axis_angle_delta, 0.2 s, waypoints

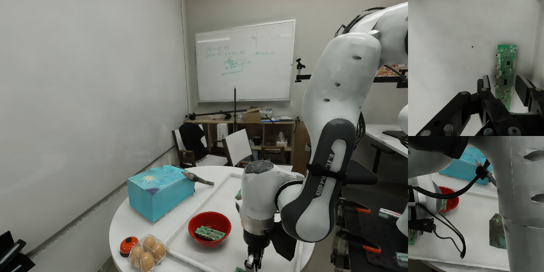R 428 280 37, 1 -2 -100, 0 100 -2, 38. Camera 302 740 590, 50 -82 -27, -86 -51 -5

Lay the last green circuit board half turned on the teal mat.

position: 0.4 0.6 -1.5; rotation: 0.96 0.21 -0.16 0.8; gripper: 3.8
